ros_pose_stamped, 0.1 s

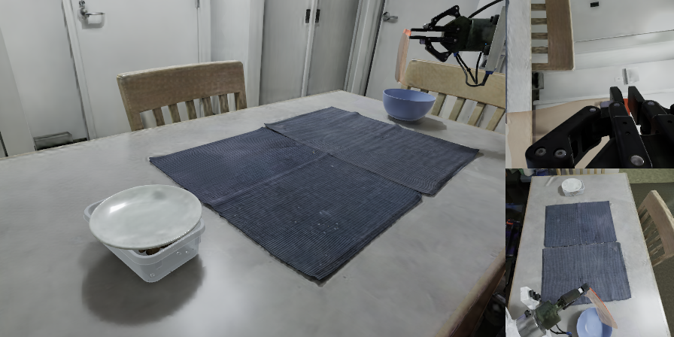R 605 -387 253, 83 55 -5, 9 -5 99, 13. Camera 188 513 314, 66 -59 -46, -65 -76 5
pose: {position: {x: 0.6052, y: -0.3873, z: 0.2526}, orientation: {x: 0.373, y: 0.622, z: 0.621, w: 0.298}}
gripper: {position: 0.0128}

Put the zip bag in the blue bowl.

pose: {position: {x: 0.6008, y: -0.4257, z: 0.2416}, orientation: {x: 0.372, y: 0.615, z: 0.625, w: 0.304}}
gripper: {position: 0.0000}
